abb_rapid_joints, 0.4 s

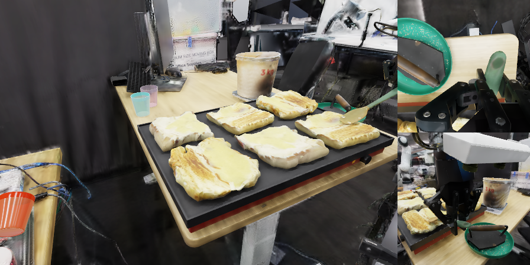R joints 7 -1 -56 -146 2 146 -122, 302 -345 143, 4 0 -100, -93 36 -4, 22. Camera 205 528 382, 66 -57 -48, -66 -75 -2
MoveAbsJ [6.5,-0.9,-55.9,-146.0,2.0,145.9,-121.7], vmax, fine, tool0;
g_MoveTo 21.6;

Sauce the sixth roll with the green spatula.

MoveAbsJ [6.8,-8.4,-48.6,-134.1,-5.0,129.5,-86.8], vmax, fine, tool0;
g_MoveTo 0.1;
